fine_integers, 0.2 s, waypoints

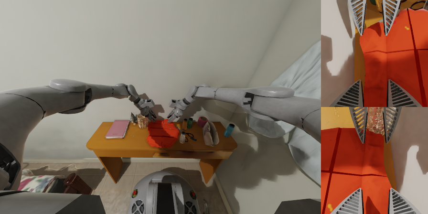R 518 -37 95, 18 48 -86, 98 -3 19, 43. L 521 86 94, 15 -49 -86, -98 3 -19, 42. Base. Camera -112 23 626, 84 2 -54, 2 -100 0
51799,-3674,9471,-19885,-20304,-7195,4303,52100,8627,9358,19148,-20733,7039,4154,0,0,0

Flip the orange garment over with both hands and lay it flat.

53174,-3752,9408,-20000,-21036,-8684,5063,53446,9017,9214,19137,-21500,8639,5016,0,-1,0
